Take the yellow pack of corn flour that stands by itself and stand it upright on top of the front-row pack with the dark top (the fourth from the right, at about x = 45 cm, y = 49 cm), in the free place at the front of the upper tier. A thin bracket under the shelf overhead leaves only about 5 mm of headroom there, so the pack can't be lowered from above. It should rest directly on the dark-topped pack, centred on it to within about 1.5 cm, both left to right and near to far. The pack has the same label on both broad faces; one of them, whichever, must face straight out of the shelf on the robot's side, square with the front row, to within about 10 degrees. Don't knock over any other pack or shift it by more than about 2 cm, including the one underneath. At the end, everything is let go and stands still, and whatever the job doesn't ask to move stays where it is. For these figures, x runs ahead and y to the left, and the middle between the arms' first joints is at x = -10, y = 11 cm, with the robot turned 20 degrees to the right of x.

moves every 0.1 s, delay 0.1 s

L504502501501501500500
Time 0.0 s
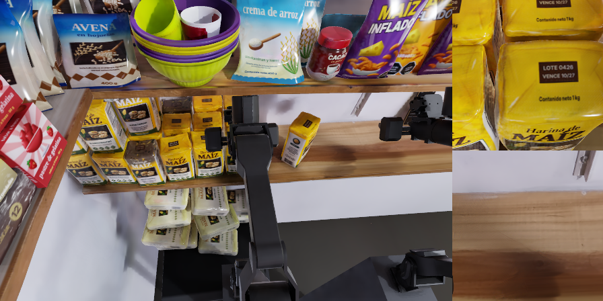C551 R623626377494562578600501506087 L509629370496565576600498507087

L515505505502504501500
L531512509504508501500
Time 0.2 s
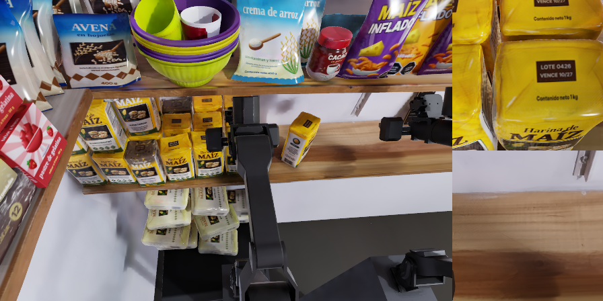C551 R623626377494562578600501506086 L510630371497565576600498505086

L546517509506511502500
L558524506508514501500
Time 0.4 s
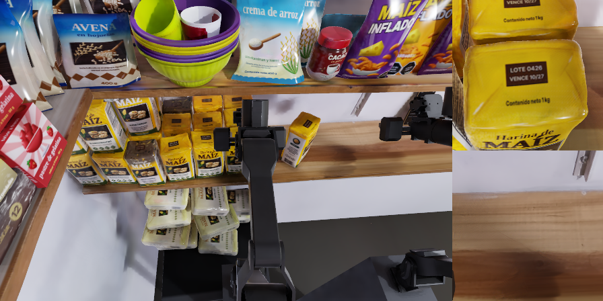C551 R623626377494562578600501506086 L518633373501563578600499499086

L567525500509516500500
L571527491510517499500
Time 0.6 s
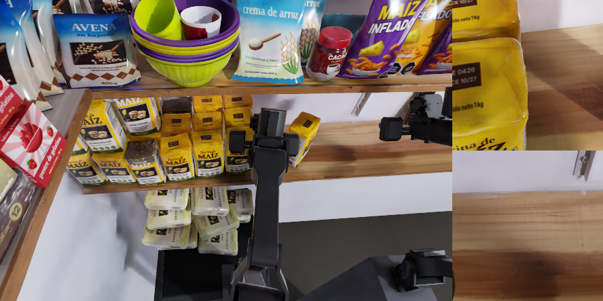C551 R623626377494562578600501506086 L530638373509558581599501488086

L570527482510517498500
L565526475509517497500
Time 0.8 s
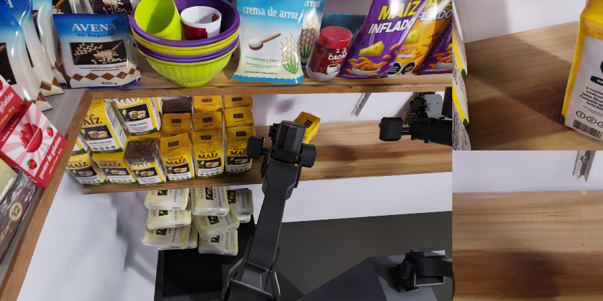C551 R623626377494562578600501506086 L544644371519553583597501477086

L556523470508515497500
L544519470507513497500
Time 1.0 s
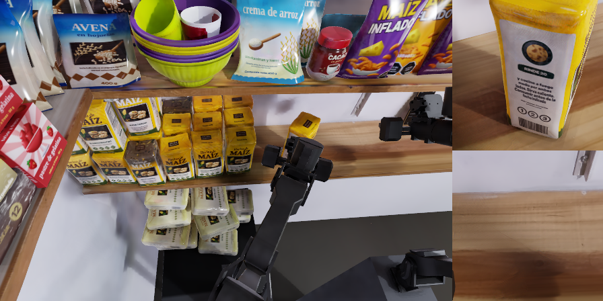C551 R623626377494562578600501506086 L557649366530547583594501465086

L531513475505510496500
L518508485503506497500
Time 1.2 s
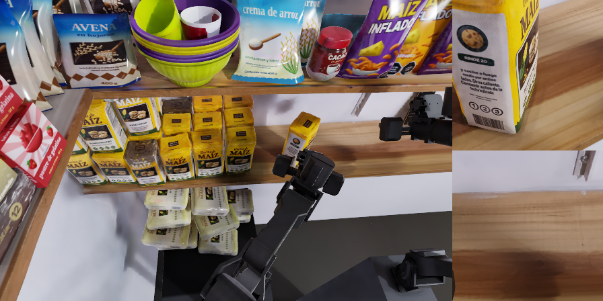C551 R623626377494562578600501506086 L565653360538543582590502457086

L508502493
hold
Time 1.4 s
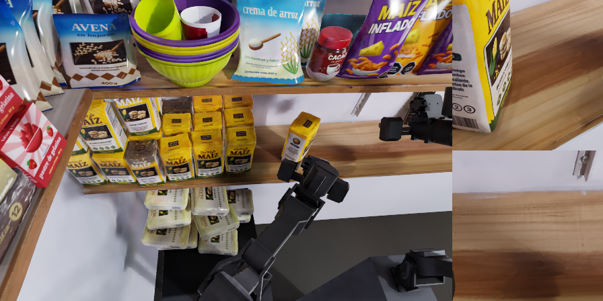C551 R623626377494562578600501506086 L568654357542541581589501454086

hold
hold
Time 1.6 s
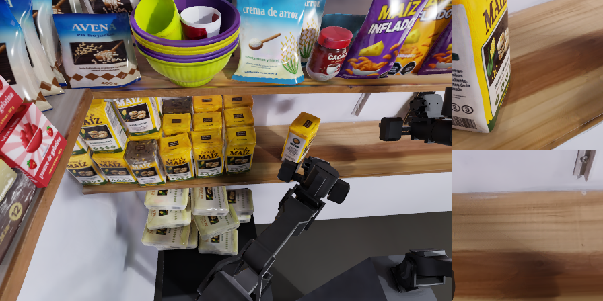C551 R623626377494562578600501506086 L568654357542541581589501454086

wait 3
L500501502
L503505505
L505509510501500500500
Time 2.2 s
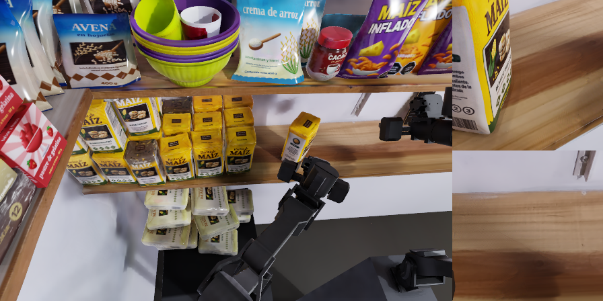C551 R623626377494562578600501506086 L568654357542540582589500454086

L507515515502500499500
L508520517
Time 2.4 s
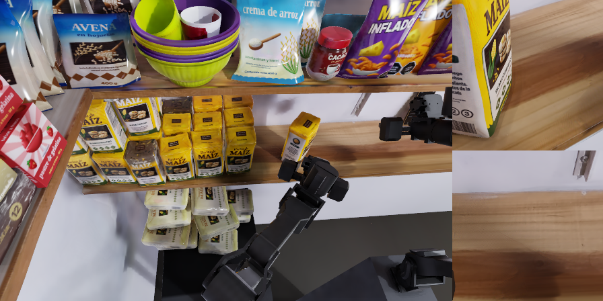C551 R623626377494562578600501506086 L569657360541539582589500455086

L507523519502500499500
L505526519503500498500
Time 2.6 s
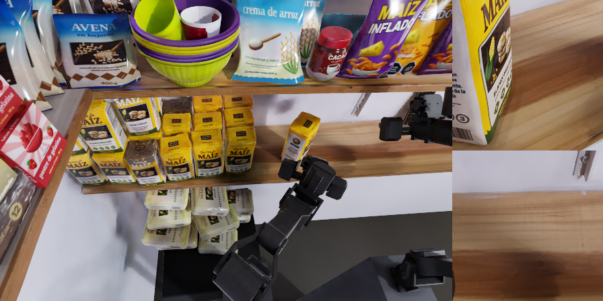C551 R623626377494562578600501506086 L571661363542538583589500455086

L503528518503500498500
L500528516503500499500
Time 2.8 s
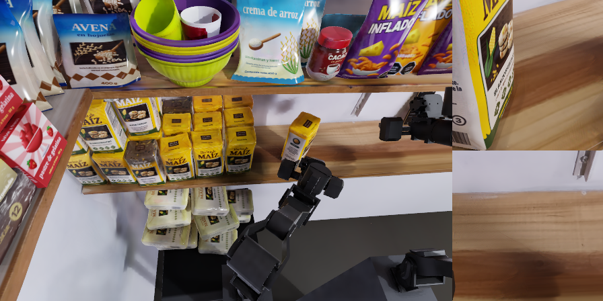C551 R623626377494562578600501506086 L572666367542536583589500455086

L499528513503500499500
L497525510503501499500
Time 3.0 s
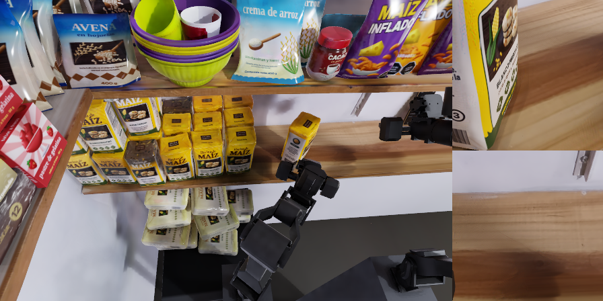C551 R623626377494562578600501506086 L571672370542534584590500455086

L496523507503501499500
L496519506
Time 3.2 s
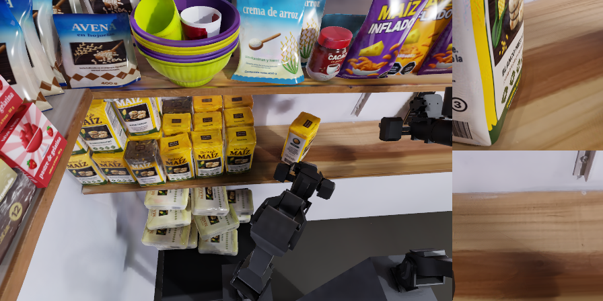C551 R623626377494562578600501506086 L571677372543532585589500455086

L497514503502500499500
L498509501
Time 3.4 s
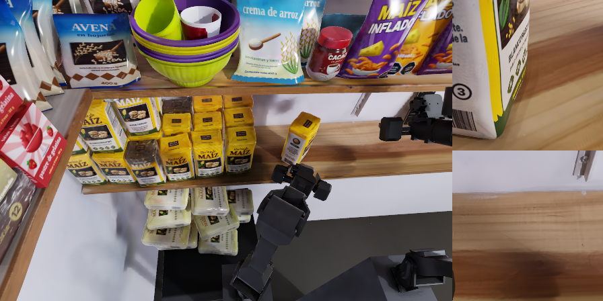C551 R623626377494562578600501506086 L570681373543530585589500455086

L499504500
hold
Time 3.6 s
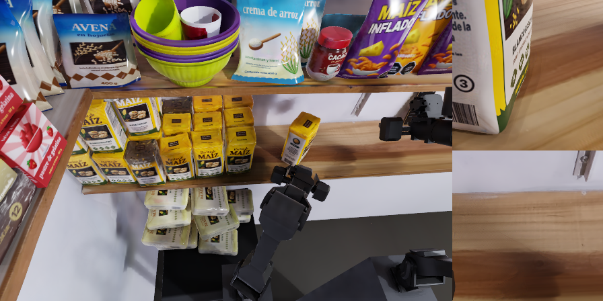C551 R623626377494562578600501506086 L569681373543529586589500455086

hold
hold
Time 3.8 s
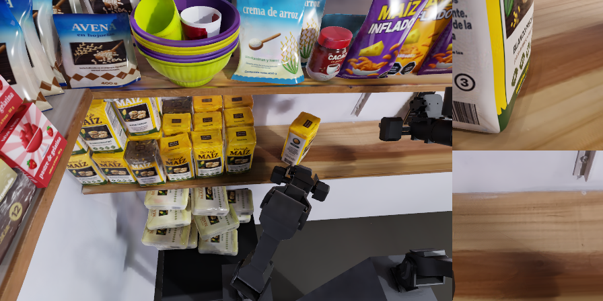C551 R623626377494562578600501506086 L569681373543529585589500455086

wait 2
L502501504
L502503509
L503502512
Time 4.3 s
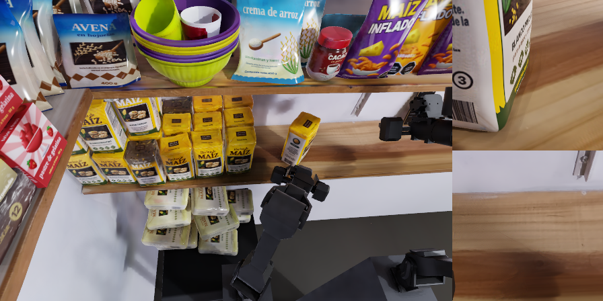C551 R623626377494562578600501506086 L570682374543529585589500455086

L503503512
L505503511
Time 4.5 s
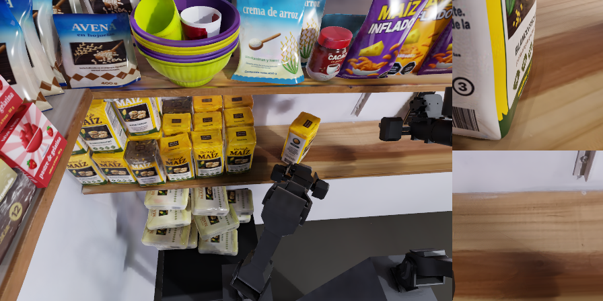C551 R623626377494562578600501506086 L570683376543529585589500455086

L505502510
L506501508
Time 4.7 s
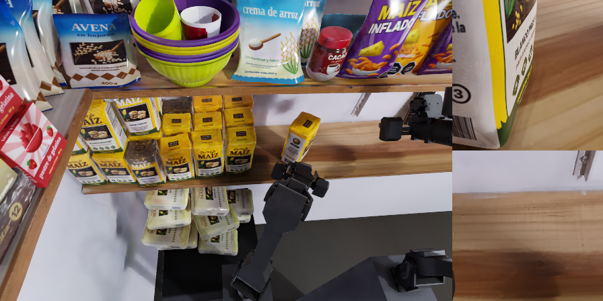C551 R623626377494562578600501506086 L571683378543529585589500455086

L507500506
L507500505
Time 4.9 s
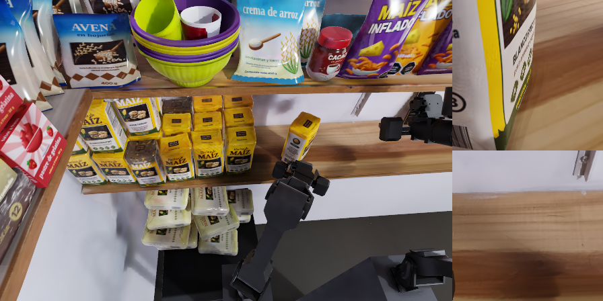C551 R623626377494562578600501506086 L572684380543529585589500455086

L507499504
L510499505
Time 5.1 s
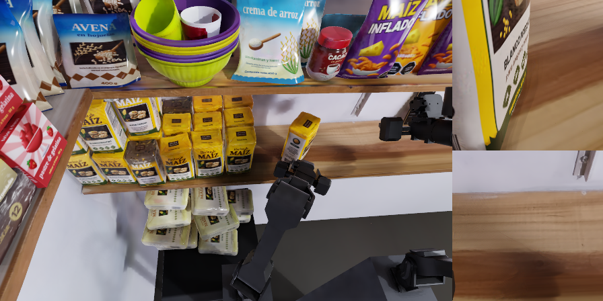C551 R623626377494562578600501506086 L574684380544529585589500454086

L513499505
L510501504
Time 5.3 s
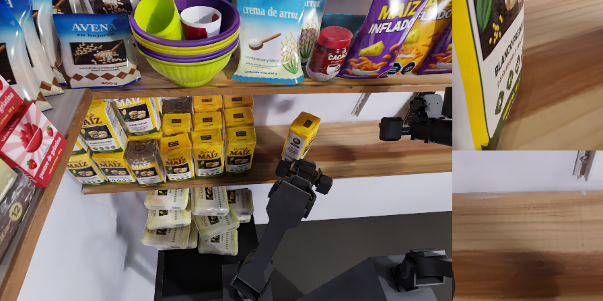C551 R623626377494562578600501506086 L576684381543529585589501455086

L510500503500501500500
L511499504
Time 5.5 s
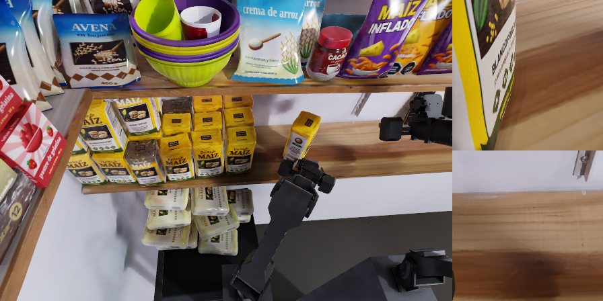C551 R623626377494562578600501506086 L578684382543529585589501455086

L509500503
L506499502
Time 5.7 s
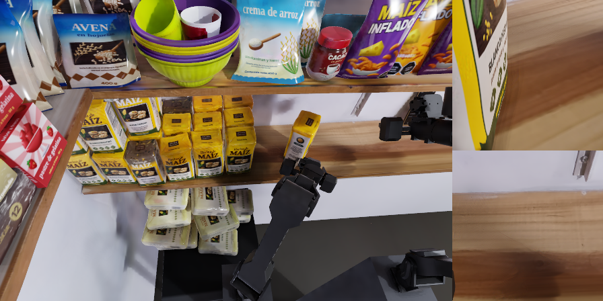C551 R623626377494562578600501506086 L580684383544530585589501454086

L503500501
L503499501
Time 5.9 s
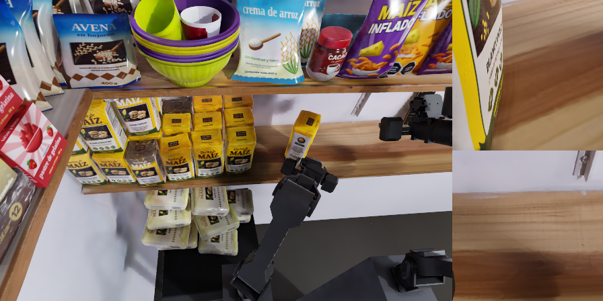C551 R623626377494562578600501506086 L580684383543530585589501454086

L498498499
L493496497
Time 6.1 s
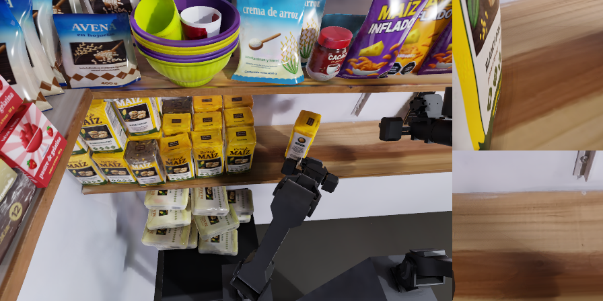C551 R623626377494562578600501506086 L581684383543530585589501454086

L491496495
L490496495
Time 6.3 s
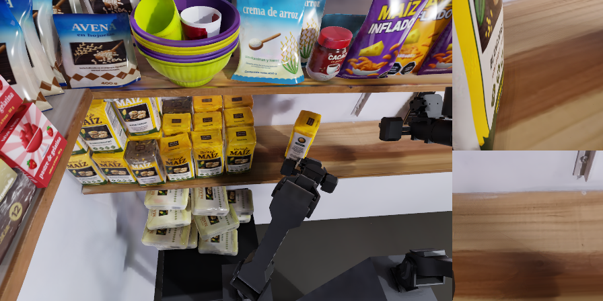C551 R623626377494562578600501506086 L579683382544530585589500454086

L489495495500501500500
L488493496501501499500
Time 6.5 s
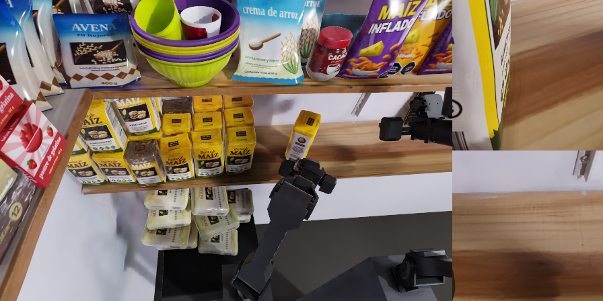C551 R623626377494562578600501506086 L577683381544530585589500454086

L491495498
L491494500502500499500
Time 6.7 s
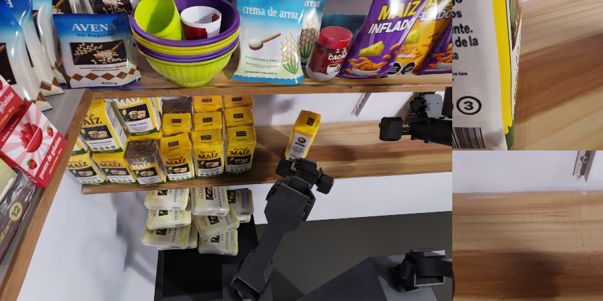C551 R623626377494562578600501506086 L575682380544529585589500454086

L489492501503500498500
L491493502503500498500
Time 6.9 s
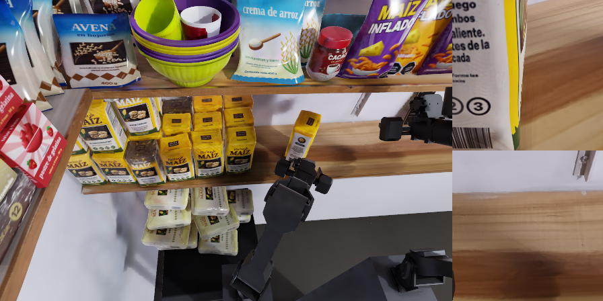C551 R623626377494562578600501506086 L573681380545528585588500453086

L492493503503500498500
L491491504503501498500
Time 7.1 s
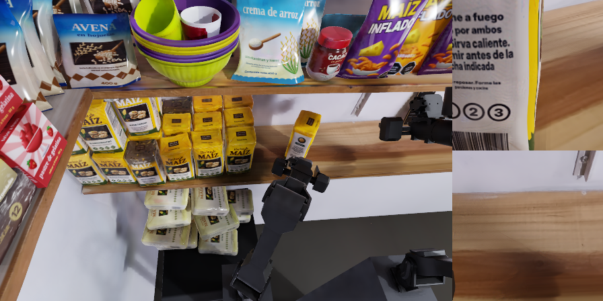C551 R623626377494562578600501506086 L571679381545525586589499454086

L493493503
L493493503503500499500
